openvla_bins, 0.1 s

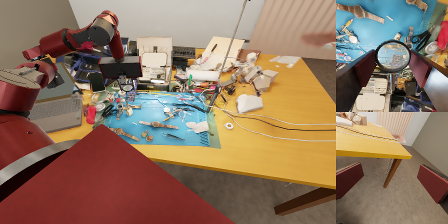R 574 373 430, 57 -34 75, 82 19 -54, 92. L -185 -115 735, 1 60 80, -100 4 -2, 49. Base. Head 37 49. Camera 656, 0 -66 -75

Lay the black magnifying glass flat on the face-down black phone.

128 128 128 128 128 128 254 131 116 140 128 128 125 16 128 128 128 128 128
